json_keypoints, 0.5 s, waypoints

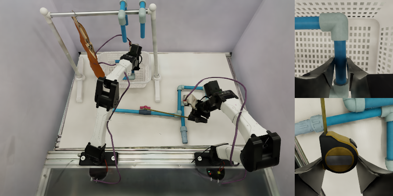R 206 -219 114, 8 43 -90, 98 -22 -2, 54. L 577 148 73, 65 9 -75, 6 -100 -7, 21. Camera -164 49 967, 49 0 -87, 0 -100 0
{"right": {"points": [196.3, -271.3, 222.0, 170.0, -211.1, 114.8, 242.6, -227.5, 113.7]}, "left": {"points": [498.6, 136.8, 162.9, 578.2, 127.7, 71.2, 575.8, 168.4, 74.2]}}

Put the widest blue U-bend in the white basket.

{"right": {"points": [196.3, -271.3, 221.9, 182.0, -213.8, 114.6, 230.6, -224.8, 113.9]}, "left": {"points": [498.5, 136.6, 132.9, 571.5, 110.5, 35.8, 568.8, 174.3, 37.8]}}
